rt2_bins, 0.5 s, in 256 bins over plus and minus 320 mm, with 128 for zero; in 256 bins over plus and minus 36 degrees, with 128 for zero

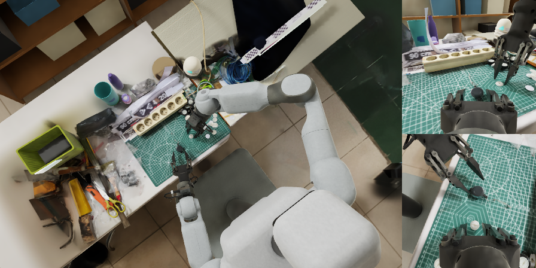R 464 -11 18, -12 36 -93, 95 31 0, 35. L 434 82 28, 83 -37 -43, -40 -91 0, 50. Camera 261 85 1481, 12 -9 -99, -59 -81 0

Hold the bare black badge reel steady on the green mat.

0 128 128 127 128 128 128 158 130 126 126 128 128 128 114
